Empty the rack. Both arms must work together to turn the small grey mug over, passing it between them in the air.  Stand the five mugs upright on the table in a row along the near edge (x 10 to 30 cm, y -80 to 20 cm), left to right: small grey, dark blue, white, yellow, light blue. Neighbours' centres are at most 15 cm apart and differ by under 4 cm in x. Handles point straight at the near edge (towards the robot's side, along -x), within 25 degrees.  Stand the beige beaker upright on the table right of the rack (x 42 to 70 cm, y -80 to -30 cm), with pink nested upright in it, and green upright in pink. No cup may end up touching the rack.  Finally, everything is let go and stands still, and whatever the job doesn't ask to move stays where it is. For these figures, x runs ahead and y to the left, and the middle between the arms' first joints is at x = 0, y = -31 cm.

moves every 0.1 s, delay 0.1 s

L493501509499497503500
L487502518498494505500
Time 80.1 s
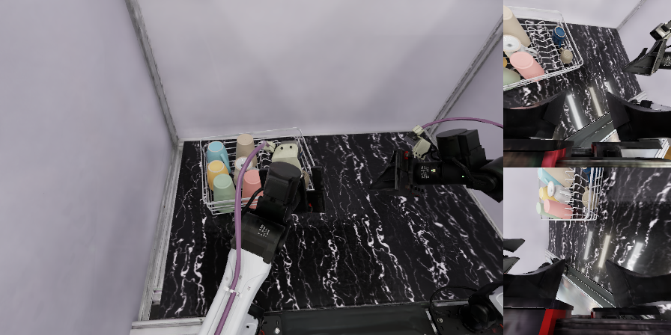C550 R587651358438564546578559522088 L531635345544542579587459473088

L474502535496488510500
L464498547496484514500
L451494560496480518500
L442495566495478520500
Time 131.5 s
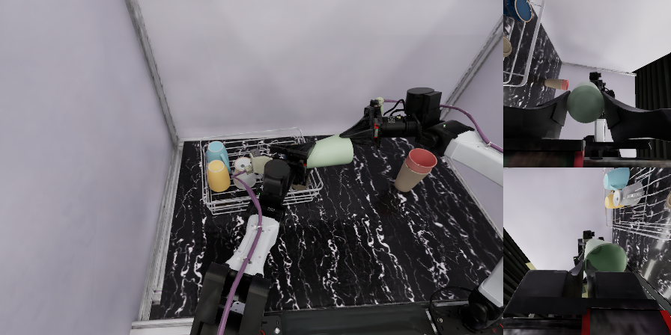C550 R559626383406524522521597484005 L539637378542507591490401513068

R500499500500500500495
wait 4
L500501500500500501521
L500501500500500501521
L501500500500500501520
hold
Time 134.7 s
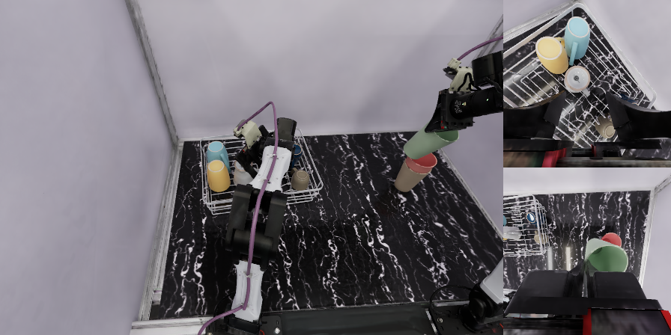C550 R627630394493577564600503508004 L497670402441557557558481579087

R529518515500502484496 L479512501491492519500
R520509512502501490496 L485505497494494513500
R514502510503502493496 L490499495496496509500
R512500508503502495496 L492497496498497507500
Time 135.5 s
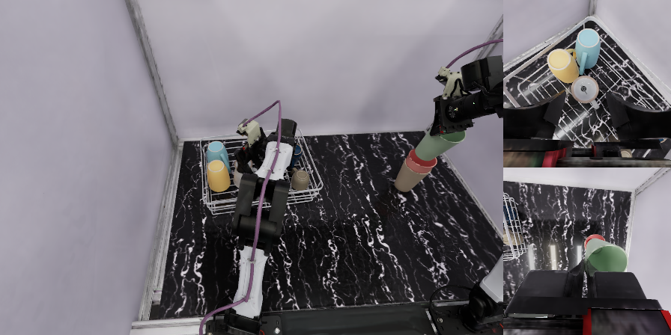C550 R633635398503577563599490507004 L492672402430551550555495583087

R503501503 L499505498
L500504499
L500502500
hold
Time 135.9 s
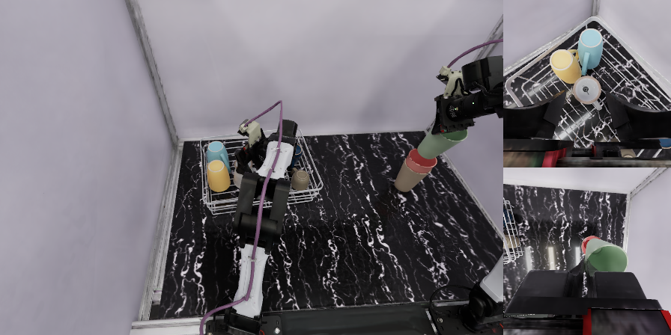C550 R634635399505577564599489506004 L492673402428551548555499584087

hold
hold
hold
hold
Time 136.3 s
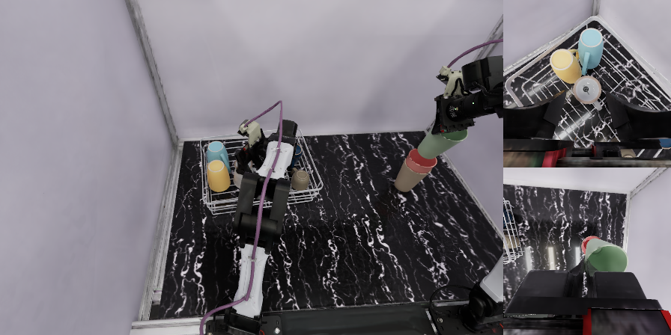C550 R634635399505577564599489506004 L492673402428551547554499584087

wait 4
R499503499498498500496 L500502501
R499506499496496500496 L499505502
R498513501493495500496 L499508503
R498520503491494501496 L498512504
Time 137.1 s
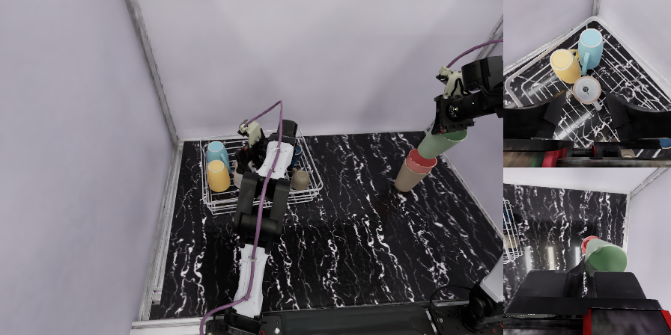C550 R634636399505577563599488507004 L492673402428551548554498584087

R499527505489496501496 L497517505500501499500
R500531506488497501496 L496523506
R500532507487498501496 L494528505
R500533508487498501496 L492532503496501499500
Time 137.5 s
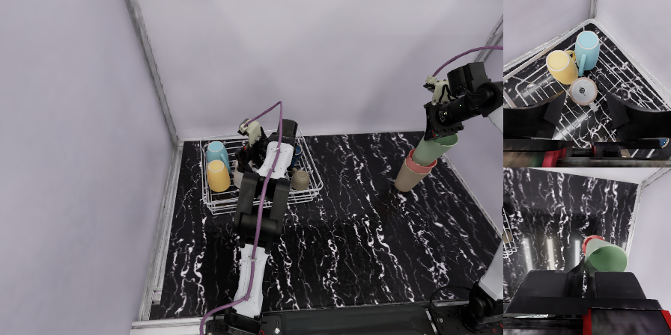C550 R634645401503584555599489511004 L492674404429550550554494584087

R500532504490498501496 L491531502496501499500
R501530499494499501496 L492529502496502499500
R501525496497499502496 L494527502496502499500
R500520498 L495526502496502499500
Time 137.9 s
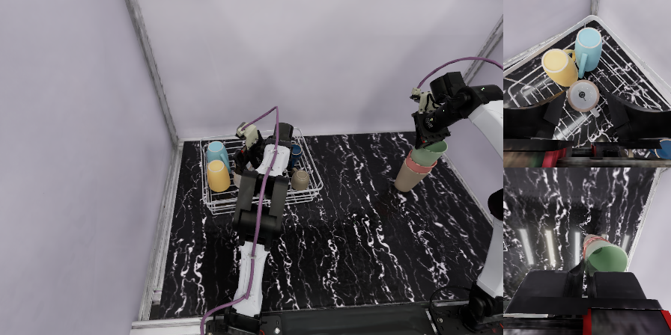C550 R634661403504591542599490513004 L490678405428549549553494584087

R500506500504499502496 L496525502496502499500
R501501498505499502496 L496525500496503499500
R501503499503499502496 L496524499496503499500
R501506501502499502496 L496523498496503499500
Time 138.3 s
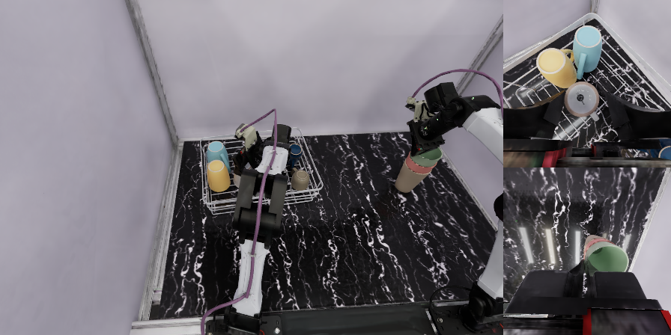C550 R634664402503589545599490513004 L489681406428549549553494584087

R501506502 L497519499496502499500
R501505502 L498518499496502499500
R501505503 L498517498495502499500
R501505503 L498516497496502499500
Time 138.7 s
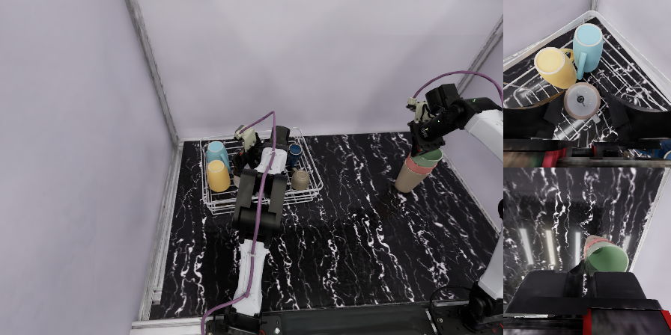C550 R634664402503589545599490513004 L489682407428549549554494584087

R501505503 L498515497496502499500
R501505503 L498514498496502499500
R501505502 L499513497496502499500
R501505502 L499511498497502499500
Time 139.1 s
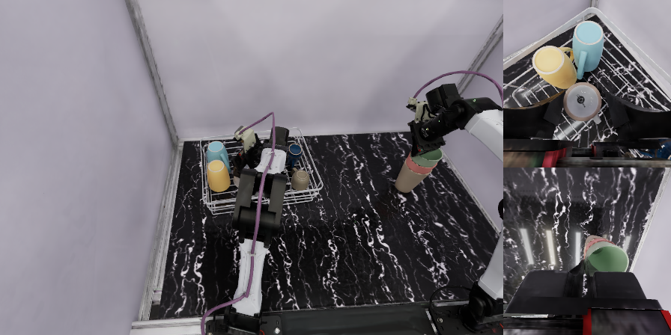C550 R634664402502589546599491513004 L488684407429550549554495584087

R501505502 L501508498
R501505502 L501503499
R501505502
R501505502 L500498501
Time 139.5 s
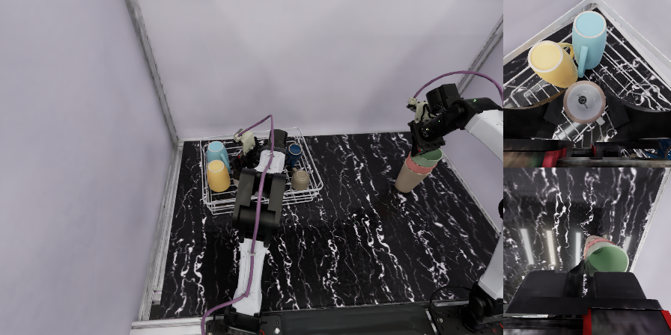C550 R634664402502589546599491513004 L488686406430552549555497583087

R501505502
R501505502
R501505502
R501505502500500500540 L500499500500499501460
R501505502500500500540 L500499500500499501460
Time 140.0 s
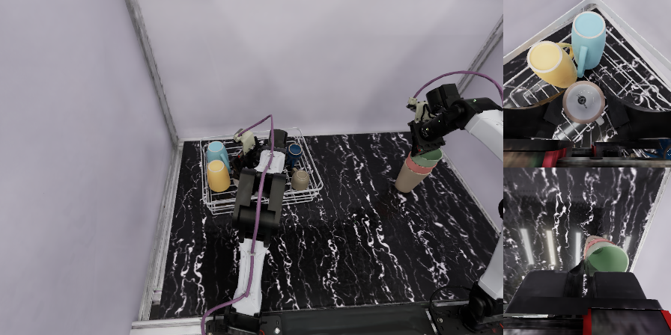C550 R633664402502589546599491513006 L488686406430552549556496583082

R501505501500500500537 L500499500500499500460
R501502499499500500505 L500499500500499500460
R500500498 L500499500500499500460
R500500497 L500499500500499500460
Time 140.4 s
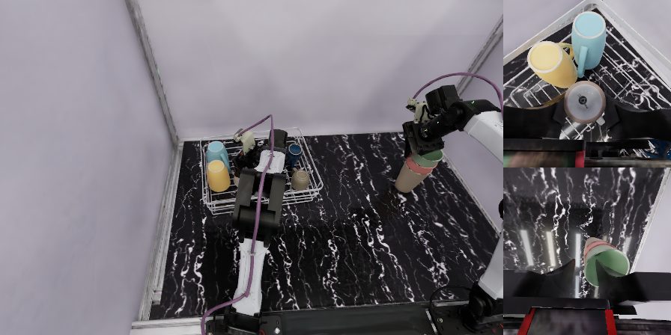C550 R634665403502588547599491513045 L488686406430552549555497583067

R499500497
R499500497
R498489497 L500488500
R497478496499500501500 L500477499
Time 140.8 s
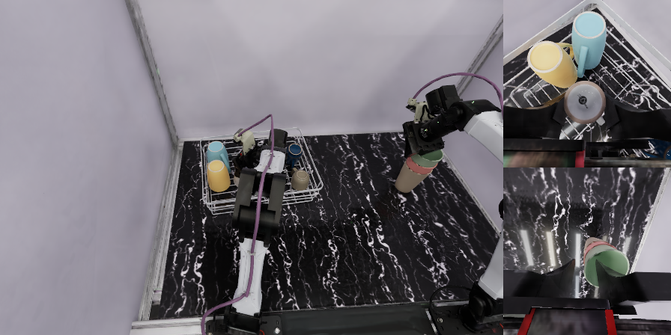C550 R634665403502588547599491513045 L488686406430552548555497583067

R501459500500500499500 L499457500
R504443503501500496500 L499437502501500501490
R484452489498500508500 L501413501510502496490
R463472470492499520500 L502399496517505492490
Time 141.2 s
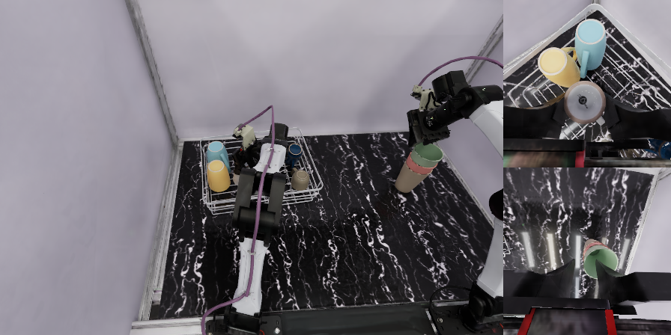C550 R633649409501585553599491512045 L488677407430554546555500584067

R444494450484498531500 L508398481525509485490
R431494449483499539500 L513390474532511480490
R424481453487500543500 L526403469537513476490
R421469457490500546500 L539420472540514473490
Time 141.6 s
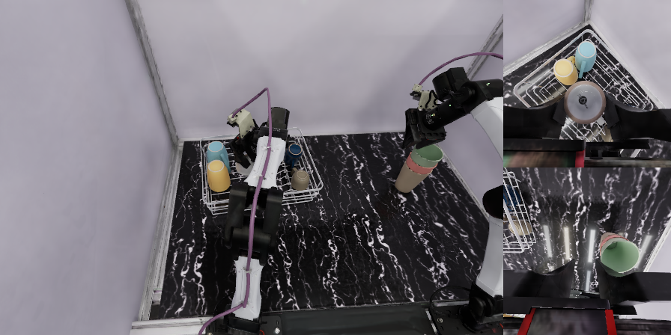C550 R622653399481591538598515512045 L490658400439554558559482579067

R421463463491500547500 L554444475539516470490
R421460469491500547500 L564459477538517468490
R421459473489499547500 L573462478539519465490
R422458474488498547500 L572458477541518462490
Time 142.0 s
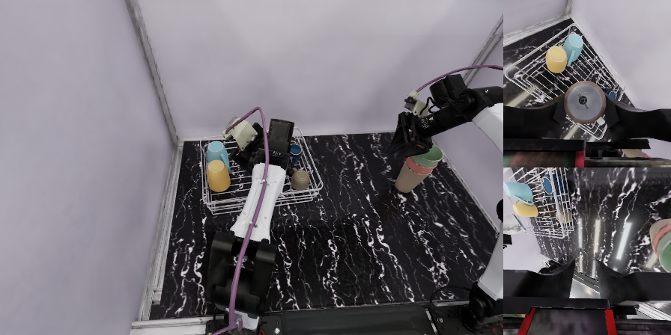C550 R600649387444579526582557505045 L504650386462550578558448562067

R425453474487496547500 L569451476541517459490
R429448473487495547500 L567446475541516456490
R436441475487493546500 L564445475538516455490
R441438475487492544500 L561446474535515455490
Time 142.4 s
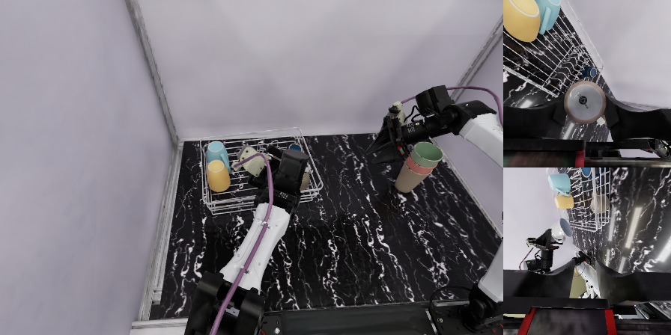C550 R581645381418555514555583492045 L521650375487538591545420540067

R452437478488490540500 L552447476530514457490
R462439479490489535500 L546447477527513459490
R467448478495490526500 L536447481524511463490
R469458477499492517500 L529448483521509467490
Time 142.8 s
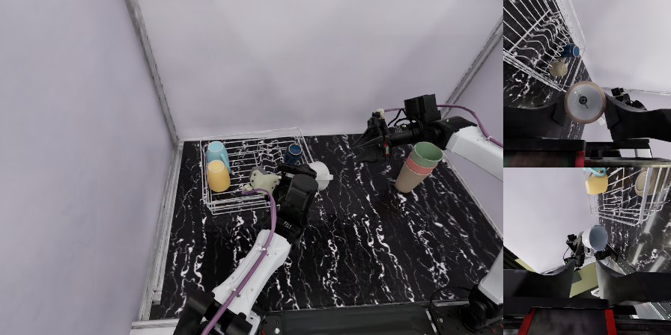C550 R569637379405531505530594481045 L533650368504529596526407527067

R478466479502495511500 L520450488519507474490
R486470482503496508500 L513452492517505479490
R496474486503497506500 L508454495516504484490
R501477490503498505500 L507457495515504486490
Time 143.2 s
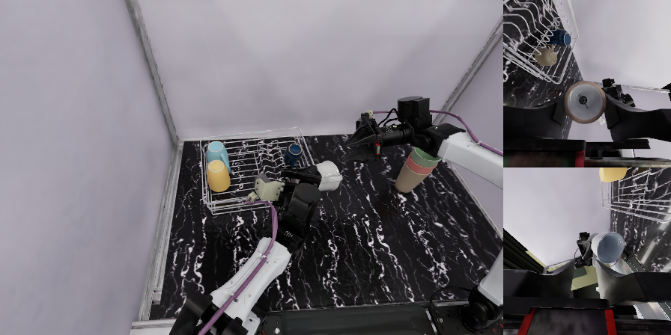C550 R561633375403523501522595480045 L537647366510523597512403522067

R501480490503498504500 L507459495515504488490
R502481490503498503500 L507460495514504488490
R502483490503498503500 L506461496514504489490
R501488492503498502500 L505466498512503491490
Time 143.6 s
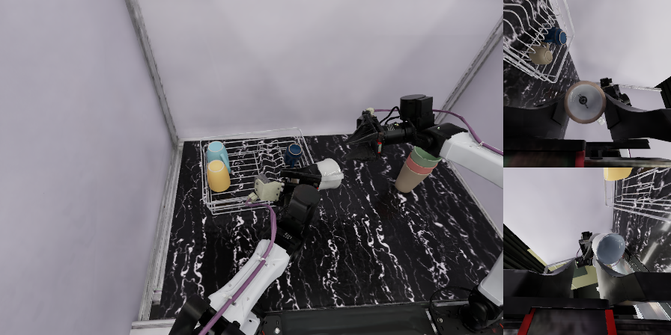C550 R562629374402520500520596482045 L538643365512518598508402517067

R500495496 L504475500509502493490
R499503500 L503484501506501496490
R499506502 L502490501504500497490
R498506502 L501494501
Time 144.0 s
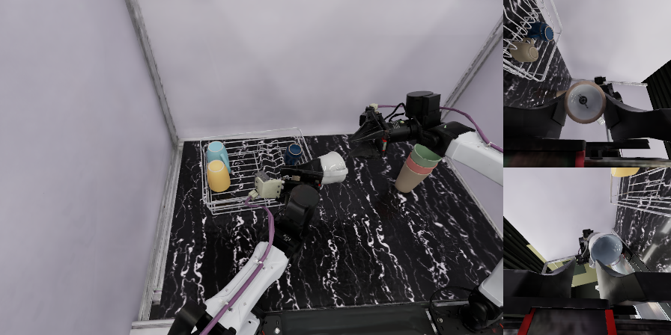C550 R562626373402518499518597484045 L539638365515511598503401510067

R498506502 L500497501
R499506502
R499506502 L499503501
R499506502 L499504501
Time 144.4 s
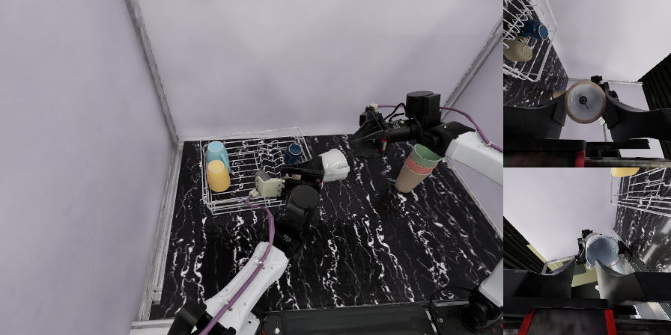C550 R562626373402518499518597484045 L539636365515508599501400508067

R499506502 L499503501
R499506502 L499503501
R499506502 L500503501
R499504501 L500503501
R500502501 L500503501
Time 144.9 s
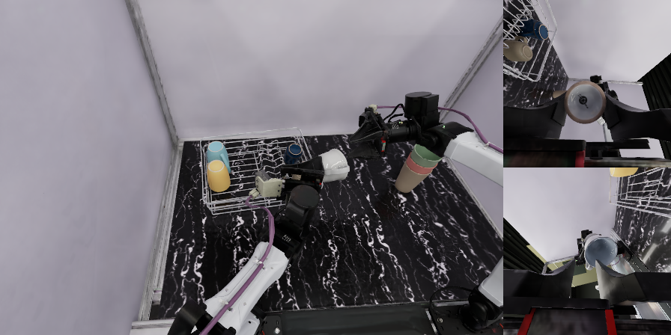C550 R562627373402519499519597483045 L539636365515508598501400508067

L500503501
L500502500
hold
hold
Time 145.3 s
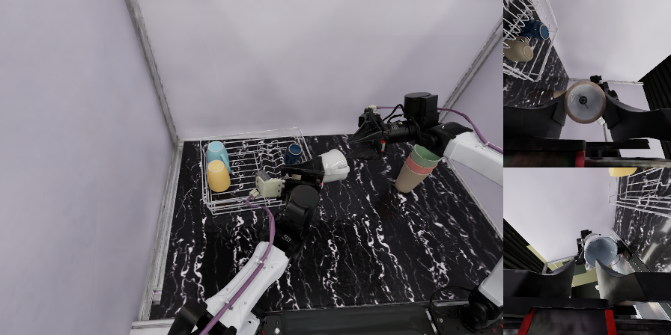C550 R562628373402519499519597483045 L539637365515509598502400509067

hold
R494500498500500500518
R489501496500499500518
R483502494500498500514
R477502492
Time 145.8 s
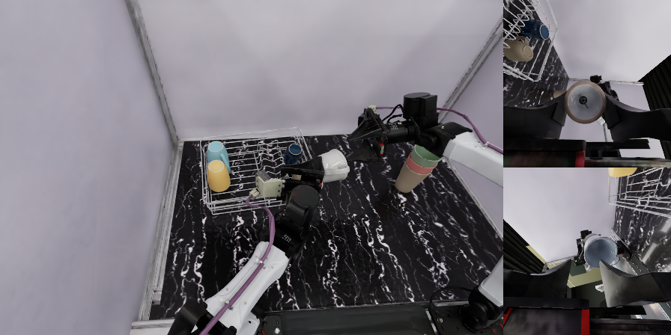C550 R560628372402520498520597483062 L539637365515509598502400509067

R477502493
R479499494
R484498497
R487498499
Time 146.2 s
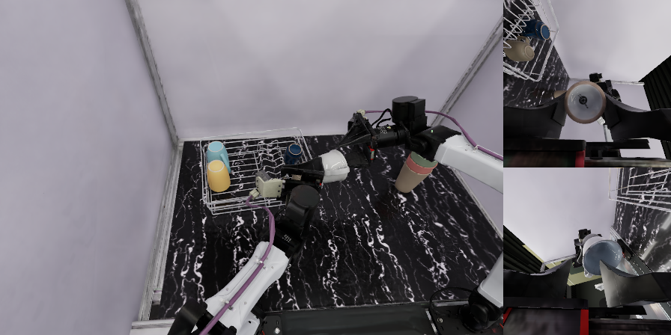C550 R554629369402521496521596483062 L539637365515509598502400509067

R492497501
R496497502
R498497502
R499497502
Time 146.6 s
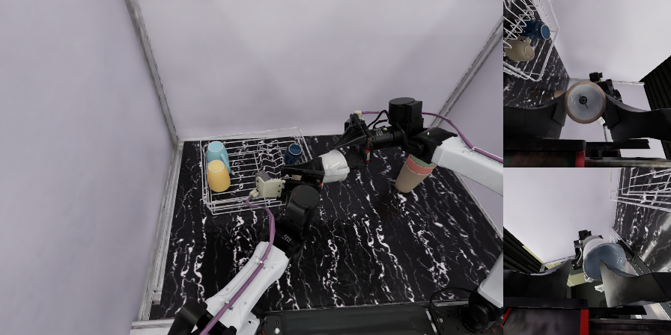C550 R552630368402521496521596484062 L539637365515510598502400509067

R499497502
R499497502
R499497502
R499497501
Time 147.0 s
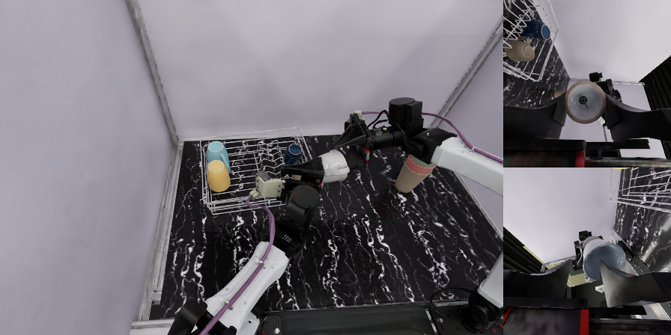C550 R552629369402520497520597483062 L539637365515510598502400509067

hold
hold
hold
hold
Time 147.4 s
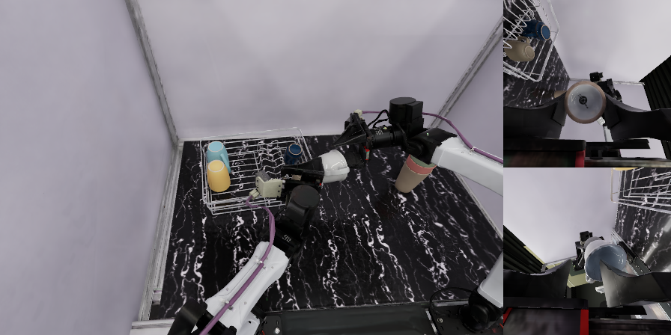C550 R552629369402519498519597484062 L539637365515510598502400509067

hold
R500500499500500500460
R500500499501500500460
R500500499500500500460
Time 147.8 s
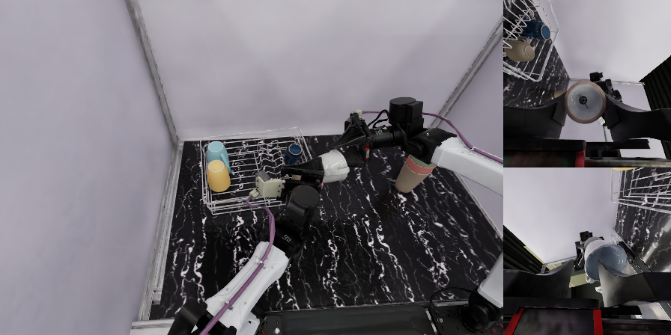C550 R551629369402519498520597483039 L539637365515510598502400509067

R501500499501500500475
R501499500501500500479
R501499500501500500492
R501498500501500500494
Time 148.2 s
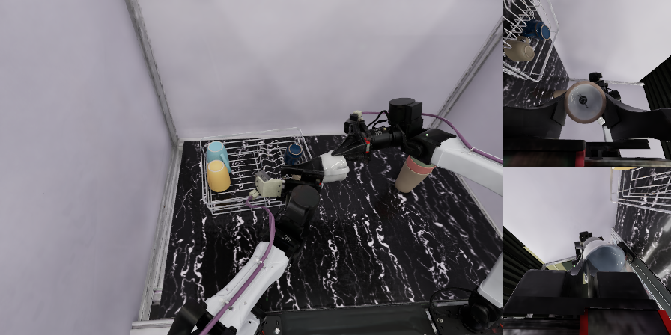C550 R551630369402520498520597483007 L539637365515510598501400509067

R501498500501500500494
R501498500501500500494
R501498499
R500498499
R500498499
R500498499
R501498500
R501498500
R500498500
R500498499
R500498499
R500498500
R500498500
R500498500
R500498500
R500498500
R500498500
R500498500
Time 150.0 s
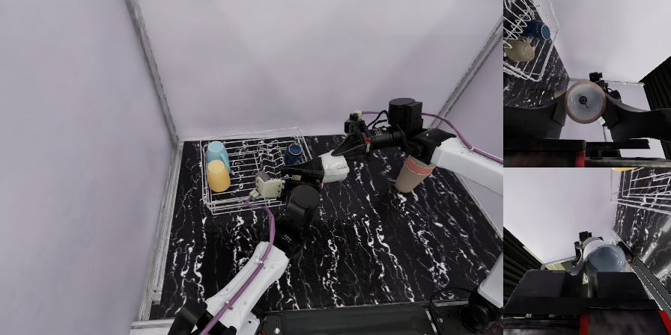C550 R551630369402520498520597484007 L539637365515510598502400509067

hold
hold
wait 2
L500500501500500500518
L500499501500500500518
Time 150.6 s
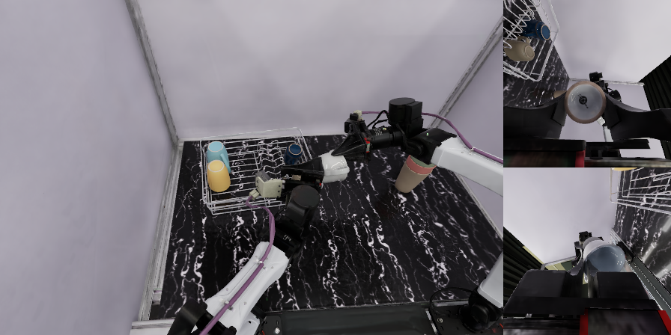C550 R551630369402520498520597484007 L539637365515510598502400509067

L500499500500500500517
R500497499 L500505501
R500497499 L500506501
R500497499 L500506501
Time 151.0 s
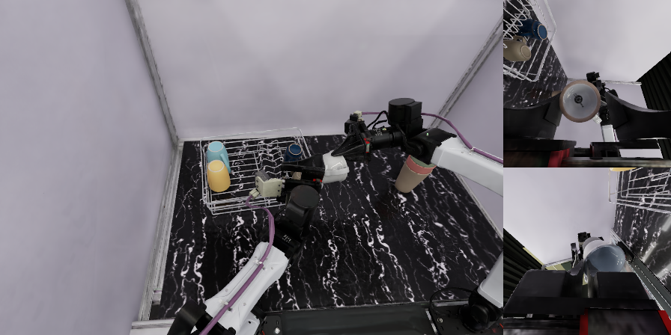C550 R551630369402521498521596483007 L539636365515508599500400508084

R500497499 L500505501
R511497503 L491505497
R522498506 L481504492
R533503490507500493494 L470510498494498506500
R543509475513501486494 L463518505489495512500
R545525462519501475494 L455531520482489520500
R542540454522500468494 L455538529476487526500
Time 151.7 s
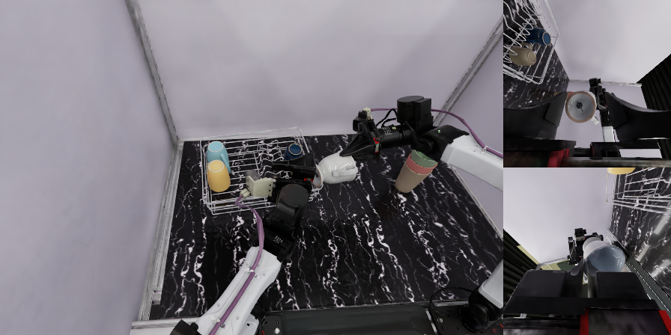C550 R558629367403525501525596491006 L531634365512510599503401510084

R535555454522498463494 L456549532469488530500
R532567458521497459494 L453562532463488533500
R530571462519495456494 L447567528460488534500
R531569467520494456494 L444565524460487533500
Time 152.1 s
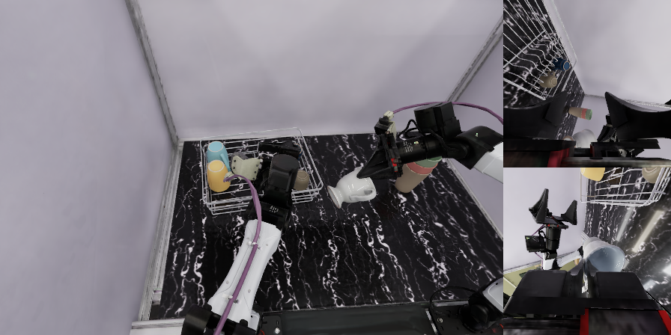C550 R568639353418556511557581516006 L517640379491533594524409535084

R535564473521494456494 L439562520460487533500
R538561476521494456494 L436560517460486534500
R540559479522493456494 L432558515460486534500
R541558482522493456494 L430556512459486534500
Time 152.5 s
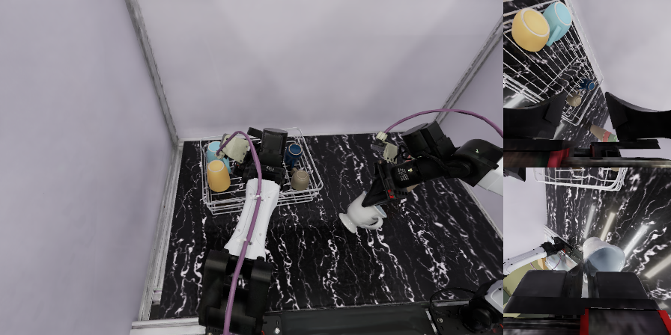C550 R574654343443580519580549536006 L501651391468553578538432562084

R543561485521493456494 L429553508460486533500
R544562489520494456494 L430550505461486532500
R542557493519495460494 L436544499464488529500
R540550497518496464494 L441539495466489527500
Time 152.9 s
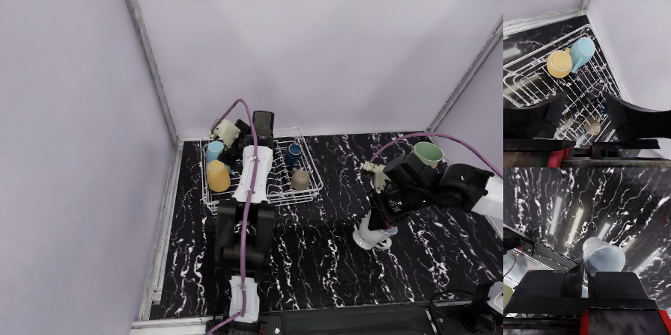C550 R581669336468590528586516549006 L486660400447561559543459580084

R532542503515498473494 L450532489470491523500
R525538508513499480494 L457526487474492520500
R518528511510500486494 L469520482479494515500
R515519511507501489494 L478515481484495511500
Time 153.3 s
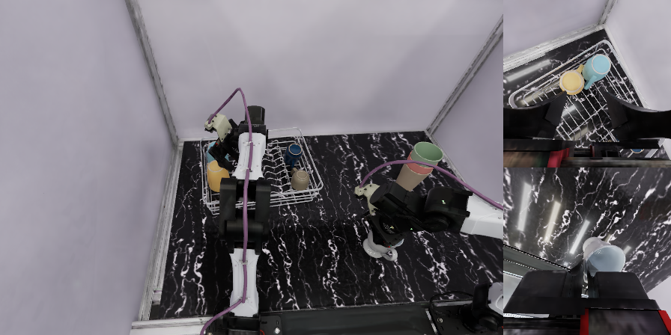C550 R587681333486592537584492553006 L474667404432560543542484589084

R513512510505501491494 L484512480487496508500
R513511508504501491494 L487511482488497507500
R514512505503500491494 L488511483489497506500
R514512504503500490494 L488512484489497506500
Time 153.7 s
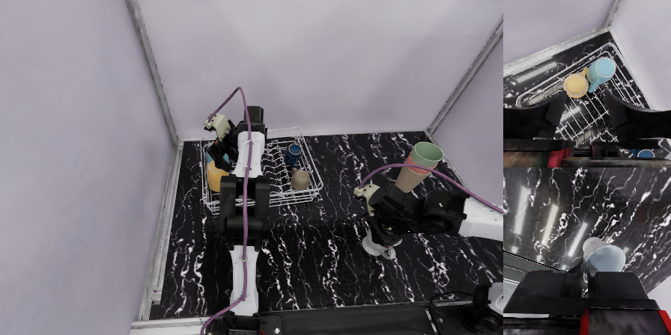C550 R587681335486591540584490553006 L473668403430559540541488590084

R514512504502501491494 L490512485490497505500
R511509503501501493494 L493510488493498503500
R508505501501501496494 L496505492496499502500
R504501500 L499501496
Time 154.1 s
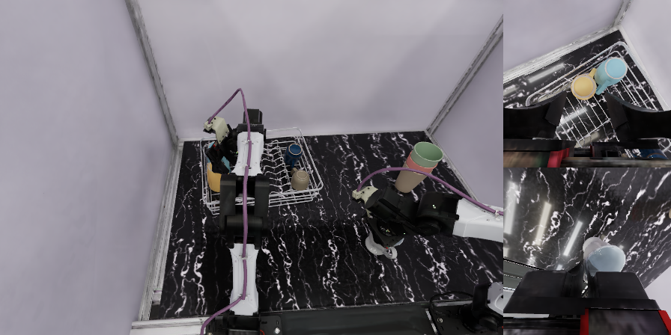C550 R590684336492591541584483552006 L470670400427559534540497592084

R502499499 L500500498
hold
R500498499
R500498499
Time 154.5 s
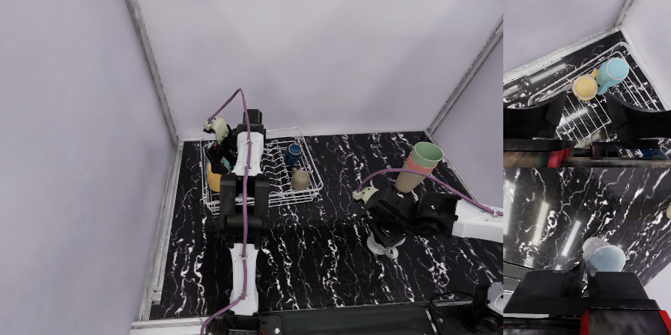C550 R591684336493591542584482552006 L470670399426559533539498592084

R500498499
R500498499
R500498499
R500498499 L501498501
L501497501
